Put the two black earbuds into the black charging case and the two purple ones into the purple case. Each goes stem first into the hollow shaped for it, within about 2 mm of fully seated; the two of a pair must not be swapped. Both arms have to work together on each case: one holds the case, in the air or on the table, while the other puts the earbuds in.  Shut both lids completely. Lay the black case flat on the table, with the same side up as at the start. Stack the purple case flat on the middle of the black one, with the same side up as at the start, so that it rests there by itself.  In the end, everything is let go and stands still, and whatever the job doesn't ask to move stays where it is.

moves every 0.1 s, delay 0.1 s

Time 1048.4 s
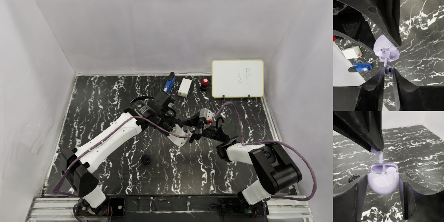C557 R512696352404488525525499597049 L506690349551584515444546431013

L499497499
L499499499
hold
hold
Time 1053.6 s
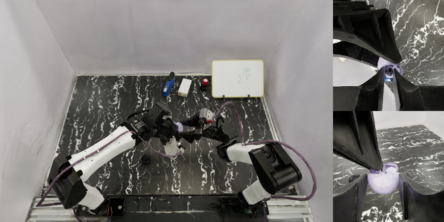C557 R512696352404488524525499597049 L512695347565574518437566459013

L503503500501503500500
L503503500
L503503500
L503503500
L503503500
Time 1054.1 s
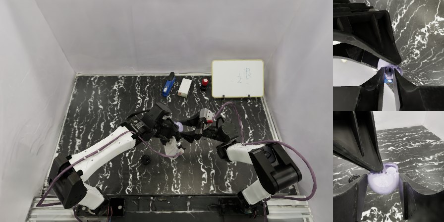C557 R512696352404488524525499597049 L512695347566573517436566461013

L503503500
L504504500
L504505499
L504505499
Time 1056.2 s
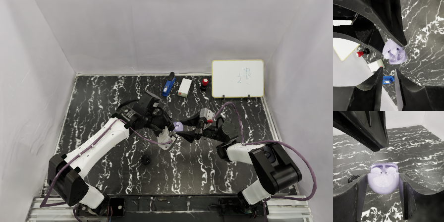C557 R512696352404488525526499597049 L506689351572569508443566452018

L480498499470494491500
L482497498470493490500
L484497498470493490481
L486498499471493490481
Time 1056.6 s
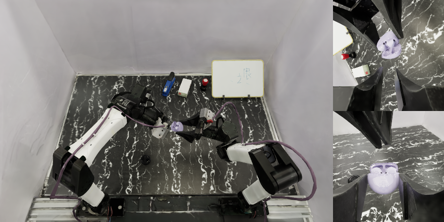C557 R512696352404488525526499597049 L502690353578562495451556434014

L488500499471493489489
L489501499471493489500
L491502499470493489500
L493503499470493489500
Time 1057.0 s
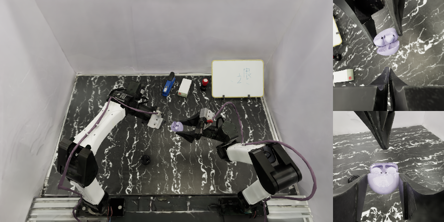C557 R512696352404488525526499597049 L500693355584552485459543419000

L496504499470493489500
L497503499470493489500
L500505498470493489500
L501509498469493489500
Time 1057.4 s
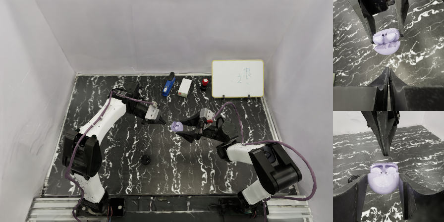C557 R512696352404488525526499597049 L500697355590538478467525409000

L504511496473494491500
L507509496478495493500
L509506497485496495500
L510504498491497497500
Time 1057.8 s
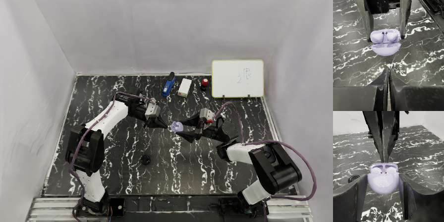C557 R512696352404488525525499597049 L502702354593526475472506404000

L509502499494498498500
L506498499496498499500
L503496500497498499500
L502498499497498500500
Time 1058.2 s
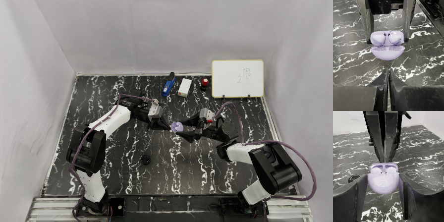C557 R512696352404488525525499597049 L505705354594523475473503404000

L503499498497498500500
L503499497
L503500498
L501497499
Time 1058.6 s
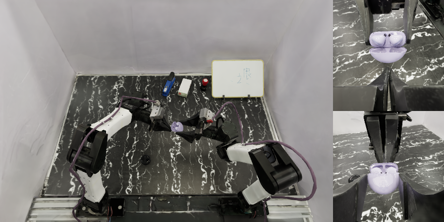C557 R512696352404488525525499597049 L507707353594522474473502404000

L499495501
L497494500
L496494500
L495494500
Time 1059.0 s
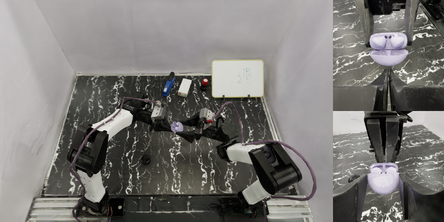C557 R512696352404488525525499597049 L508707353594521474473502404000

L495495499498498501500
L496495499
L497495498
L498495499
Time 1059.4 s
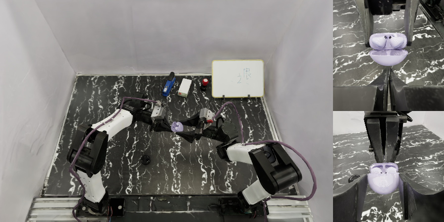C557 R512696352404488525525499597049 L508707353594521475474501403000

L498497500
L498501500
L498502501
L499502501
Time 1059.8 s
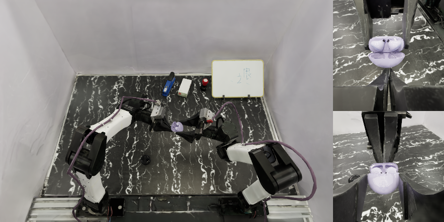C557 R512696352404488525525499597049 L508705352594521475474501403000

L499502502
L499502502
L499502502
L499502502
L499502502
L500502502
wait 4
L501499501
L502497501501500501500
L502495501
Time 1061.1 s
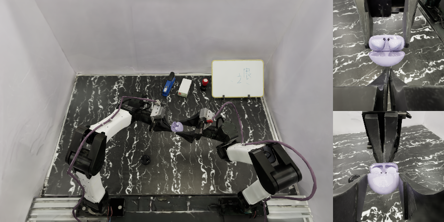C557 R512696352404488525525499597049 L507706353595521475475500403000

L503493502501499501500
L503490502
L502486503
L502483503
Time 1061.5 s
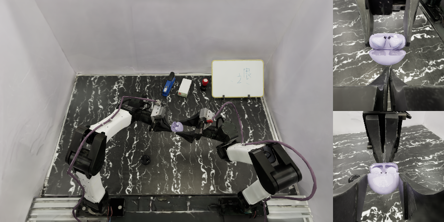C557 R512696352404488525525499597049 L507706353594523476476499403000

L501480503
L502478502503500499500
L502478501503500499500
L503478501503500499500
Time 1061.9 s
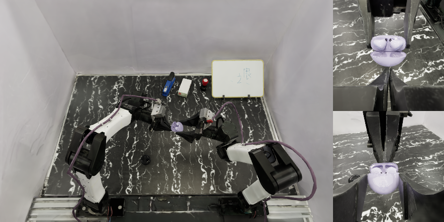C557 R512696352404488525525499597049 L507705353594523476476498403000

L504476501503501499500
L504476501503501499500
L504477500
L504478498
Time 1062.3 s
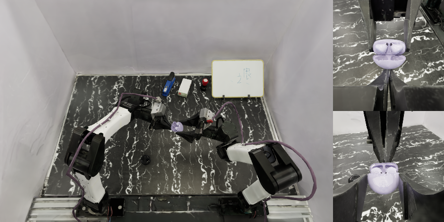C557 R512696352404488525525499597049 L507702353594523476476498403000

L505477498503501498500
L505475498503501498500
L505474499504501498500
L506473499503501497500
